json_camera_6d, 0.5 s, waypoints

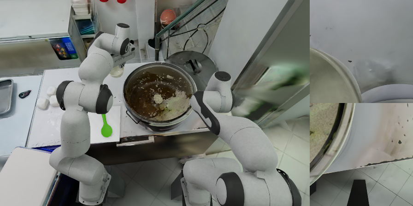R 286 26 1034, -2 51 86, 100 5 -1, 46. L -218 -245 1213, -17 62 77, 67 -49 55, 3. Camera 1478, 2 -50 -86
{"right": {"position": [0.286, 0.026, 1.034], "rotation": [0.043, -0.860, 0.508, 0.999, 0.046, -0.008], "gripper": 0.046}, "left": {"position": [-0.218, -0.245, 1.213], "rotation": [-0.719, -0.609, 0.336, 0.674, -0.494, 0.549], "gripper": 0.003}}

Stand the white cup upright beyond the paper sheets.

{"right": {"position": [0.287, 0.026, 1.034], "rotation": [0.043, -0.860, 0.508, 0.999, 0.047, -0.006], "gripper": 0.046}, "left": {"position": [-0.311, -0.264, 1.249], "rotation": [-0.763, -0.568, 0.308, 0.626, -0.533, 0.569], "gripper": 0.000}}
